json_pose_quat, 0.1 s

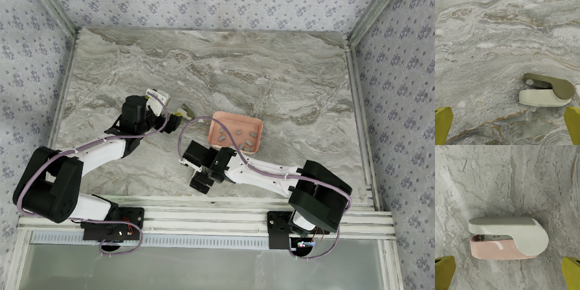R 157 5 37, 12 24 -96, 90 -43 1, 88. L 370 149 71, 70 -40 -59, -50 -86 -2, 92. Camera -31 -37 909, 31 0 -95, 3 -100 0
{"right": {"position": [0.157, 0.005, 0.037], "rotation": [0.071, -0.837, -0.530, -0.118], "gripper": 0.088}, "left": {"position": [0.370, 0.149, 0.071], "rotation": [0.109, 0.861, -0.237, 0.437], "gripper": 0.092}}

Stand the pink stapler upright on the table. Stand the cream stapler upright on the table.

{"right": {"position": [0.164, 0.020, 0.062], "rotation": [0.169, -0.800, -0.509, -0.269]}, "left": {"position": [0.376, 0.102, 0.063], "rotation": [0.159, 0.842, -0.324, 0.401], "gripper": 0.088}}
